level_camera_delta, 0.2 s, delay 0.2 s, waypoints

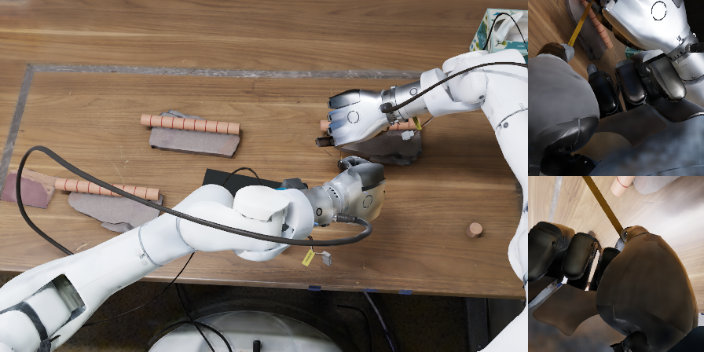R 136 1007 579, -12 92 36, 99 11 6, 0, tips -15 -161 233, -17 -166 234, -3 -143 149, 20 -139 146, 38 -145 136. L 146 948 455, -1 74 67, 97 -14 18, 26, tips -20 143 239, -21 178 240, -4 148 149, 15 150 144, 34 154 132. Camera 1114, 0 90 44, 100 0 0

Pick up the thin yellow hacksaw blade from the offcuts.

R501500500501500501500i500500500 L500534497498499501499m500500500
